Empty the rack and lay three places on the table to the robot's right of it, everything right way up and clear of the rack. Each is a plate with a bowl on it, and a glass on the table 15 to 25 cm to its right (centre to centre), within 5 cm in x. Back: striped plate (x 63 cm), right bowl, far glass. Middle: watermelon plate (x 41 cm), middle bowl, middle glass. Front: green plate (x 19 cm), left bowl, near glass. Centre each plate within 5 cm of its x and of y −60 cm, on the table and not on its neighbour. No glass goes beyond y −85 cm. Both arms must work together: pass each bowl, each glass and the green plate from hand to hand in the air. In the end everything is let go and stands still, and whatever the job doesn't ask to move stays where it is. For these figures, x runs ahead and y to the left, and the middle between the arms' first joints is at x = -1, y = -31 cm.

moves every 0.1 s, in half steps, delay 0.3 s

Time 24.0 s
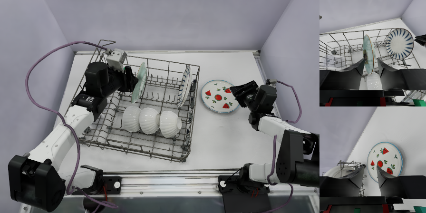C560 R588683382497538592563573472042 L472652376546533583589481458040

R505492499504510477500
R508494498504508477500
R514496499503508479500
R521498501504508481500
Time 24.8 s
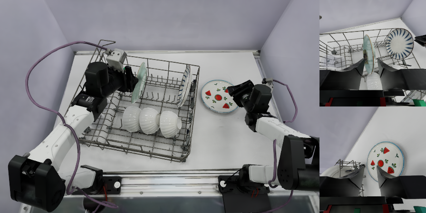C560 R585682382502538592567568470042 L472652376546533583589481458040

R512496500503504490500
R509496501503504495500
R505494503
R501494503
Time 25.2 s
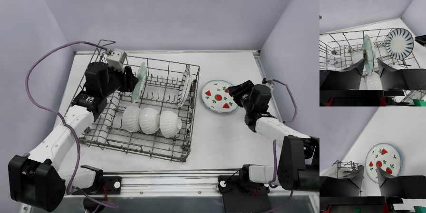C560 R587683381505538592570565469042 L472652376546533583589481458040

R498496503
R497498501
hold
hold
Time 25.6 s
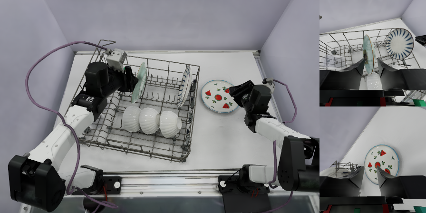C560 R588682381508537592571563468042 L472652376546533583589481458040

hold
R473482498502500492500
R449464495506500482500
R431448491506502474500
R456460492503506476500
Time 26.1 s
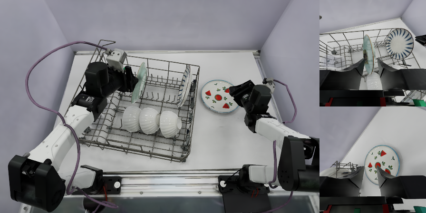C560 R588682382508537593571563469042 L472652376546533583589481458040

R470462491502514473500
R474458494502518469500
R458446489504516465500
R466448491506514471500
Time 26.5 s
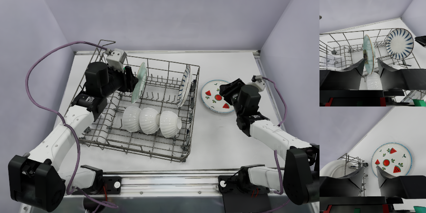C560 R575676380506531595577559476042 L472652376546533583589481458040

R477446488506516471500
R479450485504518470500
R464444478504518465500
R470450484503514472500
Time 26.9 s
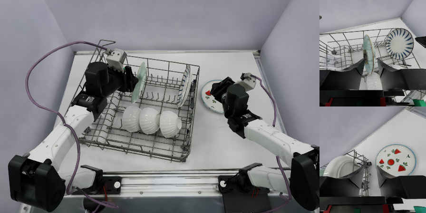C560 R565669378511526596584550477042 L472652376546533583589481458040

R475450483503518472500
R477456479502520469500
R462452475500518465500
R466466479498514468500
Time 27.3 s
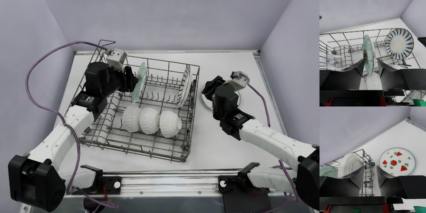C560 R556661375515519597588541478042 L472652376546533583589481458040

R470472480497518466500
R467478478496520463500
R447474471497518459500
R459480478495516465500
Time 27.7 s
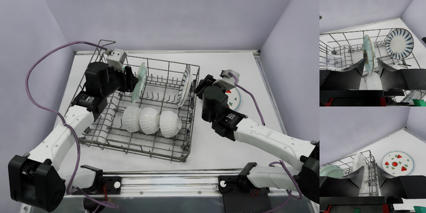C560 R548653371520513597591533477042 L472652376546533583589481458040

R468494483496520463500
R474506489495522465500
R466514491495520465500
R461512491495516469500
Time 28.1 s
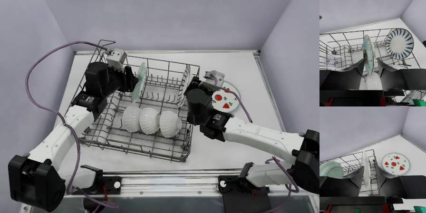C560 R538649367524509597594521474042 L472652376546533583589481458040

R475504495495514476500
R485502498497514482500
R490506501498512485500
R492514502496510484500
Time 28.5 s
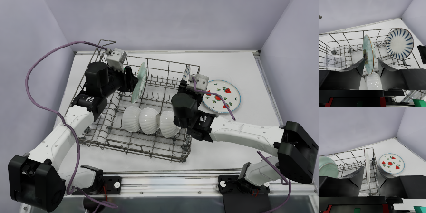C560 R532652365531506595595507469042 L472652376546533583589481458040

R489520503494508483500
R489518503495508485500
R487514502495508485500
R489512503497506486500
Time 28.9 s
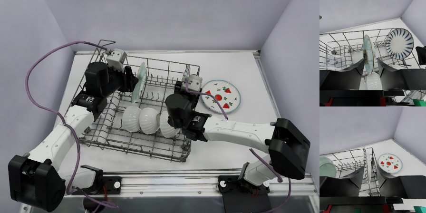C560 R530653365535504594594502465042 L472652376546533583589481458040

R492508502497506489500
R496506502496504491500
R498506503496504491500
R498506503496504491500
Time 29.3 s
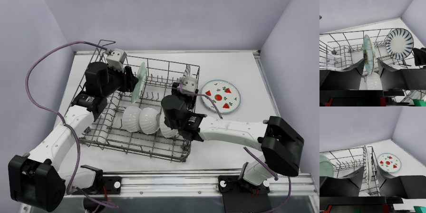C560 R529655365537504593593499463042 L472652376546533583589481458040

R498506503496504491500
R498506503496504491500
R496506502495502492500
R500504500497502493500
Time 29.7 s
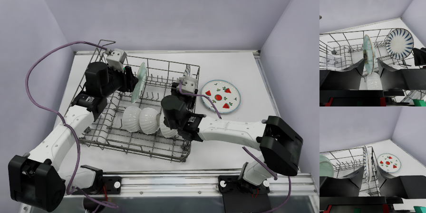C560 R529654365537504593593499463042 L472652376546533583589481458040

hold
R503504499
R501506498
R500504500
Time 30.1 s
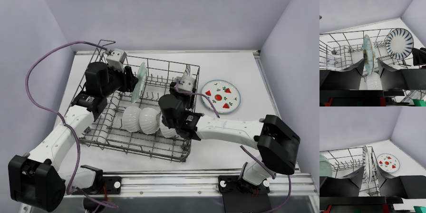C560 R528655365538504592592496462042 L472652376546533583589481458040

R500504500
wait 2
R502506504 L502506501
R505510508 L504510505
R506514510 L508514507
R508518514 L511518509
R508520514 L511518509
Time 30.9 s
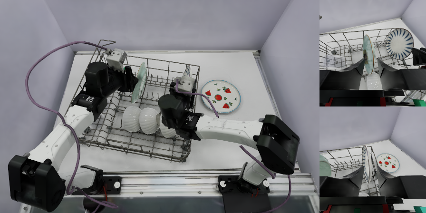C560 R528655365539504592592495461042 L472653376546533582589481458040

R509520517500498500493 L509518508503500499495
R508518519500496500493 L508520507503498499495
R506518517499496502495 L508526507
R505518519 L508532507
